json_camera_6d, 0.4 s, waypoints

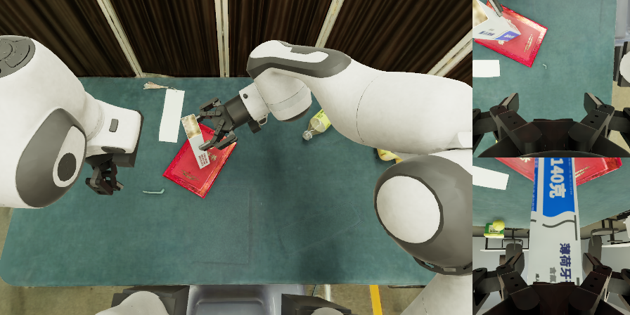R -105 -63 764, -86 47 21, 38 85 -36, 74. L -238 16 579, -1 36 93, -6 93 -36, 85. Camera 864, 1 -36 -93
{"right": {"position": [-0.105, -0.063, 0.764], "rotation": [0.347, 0.228, 0.910, 0.377, 0.854, -0.358], "gripper": 0.074}, "left": {"position": [-0.238, 0.016, 0.579], "rotation": [0.998, 0.063, -0.015, -0.065, 0.932, -0.356], "gripper": 0.085}}

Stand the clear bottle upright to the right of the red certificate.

{"right": {"position": [-0.012, -0.101, 0.760], "rotation": [0.484, 0.082, 0.871, 0.421, 0.851, -0.314], "gripper": 0.085}, "left": {"position": [-0.238, 0.016, 0.579], "rotation": [0.998, 0.063, -0.015, -0.065, 0.932, -0.356], "gripper": 0.085}}
